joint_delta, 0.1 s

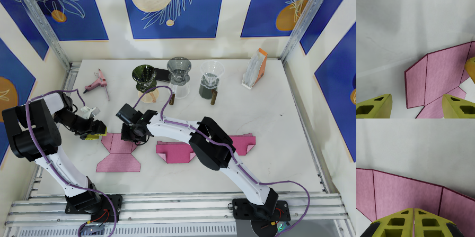R joints 61 140 114 -33 -7 60, 272 220 21, 14 50 -86, 8 -87 -49, 0. L joints 24 108 66 -64 30 27, 273 333 39, -2 -55 -83, 4 -83 55, 46. Camera -124 -14 851, 52 2 -86, 3 -100 -1

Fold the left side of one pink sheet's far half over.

R496499463551527497500 L510501481526518512501
